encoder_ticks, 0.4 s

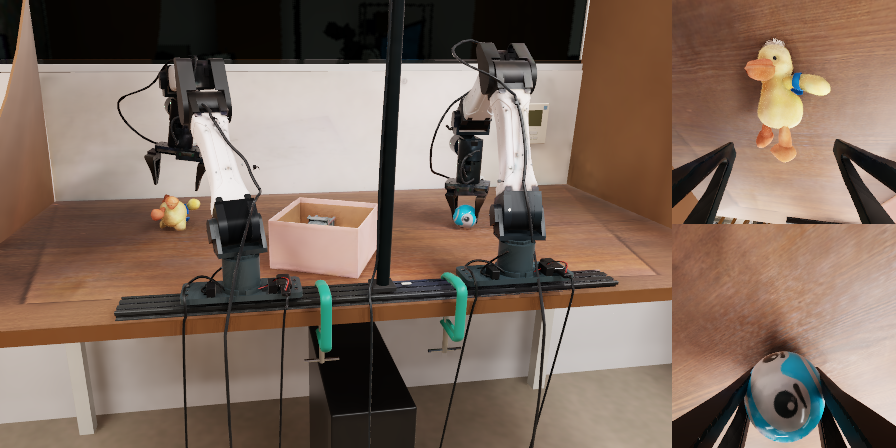R joints -7 118 81 -53 0 23, 366 -296 26, 0 0 -100, -50 -87 0, 48. L joints 15 138 134 -83 -9 21, 449 397 116, 0 17 -99, -10 -98 -17, 92. Camera -875 224 422, 94 -15 -30, -16 -99 0
1969,3393,2965,1448,2052,2304,48,2217,3617,3568,1105,1944,2290,92

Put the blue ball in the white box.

1990,3341,3010,1377,2053,2321,4,2217,3617,3568,1105,1944,2290,93
